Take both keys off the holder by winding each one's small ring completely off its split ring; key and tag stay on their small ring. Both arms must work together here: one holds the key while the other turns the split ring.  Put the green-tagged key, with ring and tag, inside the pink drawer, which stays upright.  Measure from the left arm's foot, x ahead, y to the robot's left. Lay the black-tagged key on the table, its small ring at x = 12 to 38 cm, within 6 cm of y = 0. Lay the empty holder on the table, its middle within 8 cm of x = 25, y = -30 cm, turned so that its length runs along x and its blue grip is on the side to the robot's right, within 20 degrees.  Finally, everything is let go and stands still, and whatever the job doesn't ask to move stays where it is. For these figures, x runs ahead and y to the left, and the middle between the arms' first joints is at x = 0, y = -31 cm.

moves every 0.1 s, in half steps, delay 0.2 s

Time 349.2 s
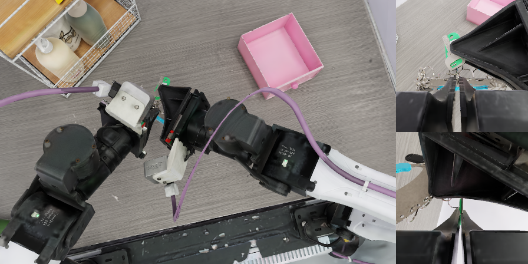C580 R481628291416537539470408524004 L480633286552539576583500444003

R500496502 L500508498
R500496502 L500508498
R500496502 L500508498
R500496500 L500508498
R500496502 L500508498
R500496502 L498508498
R500496502 L500508498
R500496500 L498506498496500501515
R500496500 L500504498498500502515
R500494502 L495498493498500502513
R500504500 L494478491
R500514498497500493497 L487462483507500495500
R500518498495500493497 L482450478511500494500
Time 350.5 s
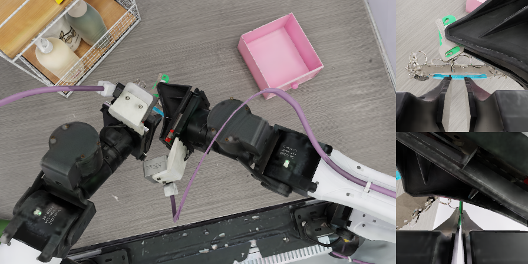C580 R481625291415534540473406522004 L480637285551544574583499444016

R500518498495500493497 L476440470513500495500
R500516498495498493497 L470440467513500495500
R500516498495498493497 L467448462511500496500
R500512498 L466456466511498496500
R498506500 L469460471511498498500
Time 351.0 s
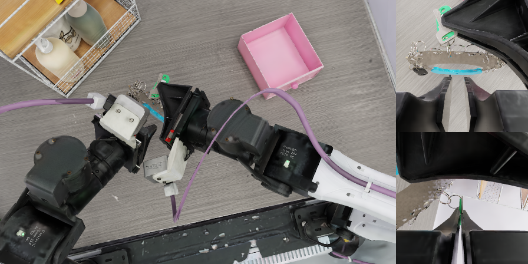C580 R481625291415534540473406522004 L478633279552544573582498443016

L472466476511498498500
R496498501 L475468482509500498500
R495496503 L478470487511500498500
R496496501 L480470490511500498500
R496498501 L484468488513500499500
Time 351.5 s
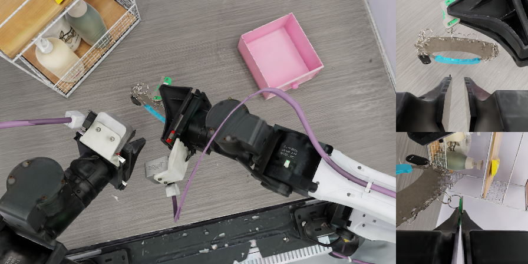C580 R482627291416538539470408524004 L473630272552544573583497444016

L484466490513500499500
L481466492515500499500
L484468497515500499500
L487470501515500499500
L493472505515500499500
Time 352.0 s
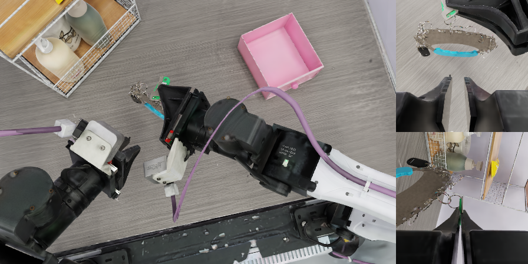C580 R481627291416538539470408524004 L471629269552545573583496444016

L492472507514500501500
L492472509515500499500
L492470509515500499500
L494470509515500499500
L498474508513500499500
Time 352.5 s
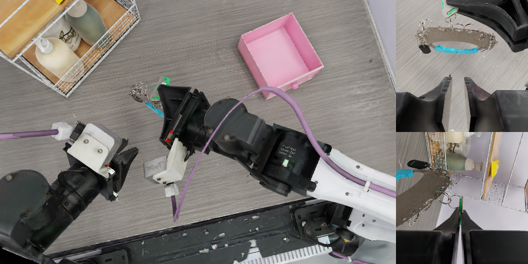C580 R481627291416538539470408524004 L470629268552545573582496444016

L502480509509500498500
L503486507506500499500
L501490504
L501494504
L500496502
